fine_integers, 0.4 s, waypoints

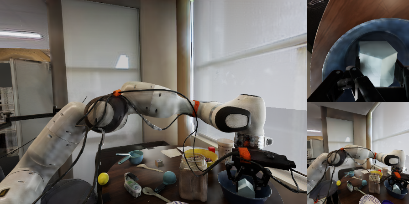R 687 -240 45, -2 1 -100, -65 76 2, 52. Camera 163 -554 410, 45 89 -7, 89 -45 -2
68673,-23995,4515,10775,-29401,-266,5195

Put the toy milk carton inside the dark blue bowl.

67714,-23616,4566,11034,-29397,-23,6969
